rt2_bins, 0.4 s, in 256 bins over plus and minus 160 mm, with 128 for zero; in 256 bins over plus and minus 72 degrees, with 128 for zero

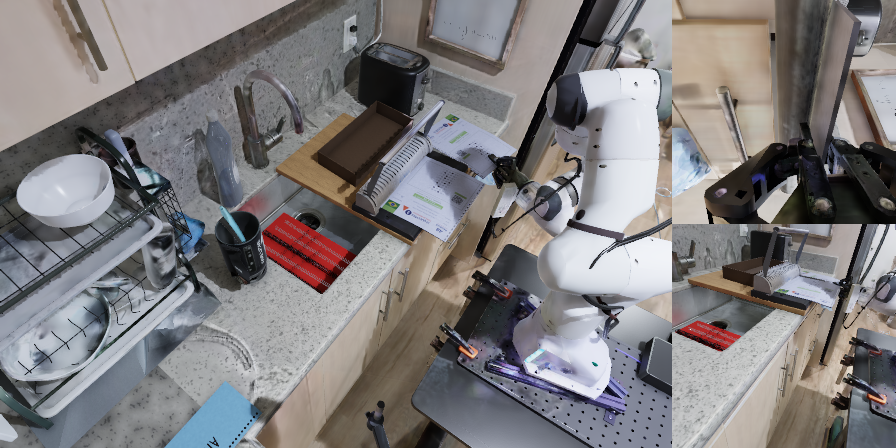R 356 -504 149, 88 -48 0, 0 0 100, 12. Camera 157 654 1074, 38 -52 -77, -81 -59 0

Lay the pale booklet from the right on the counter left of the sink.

0 128 127 129 128 128 128 255
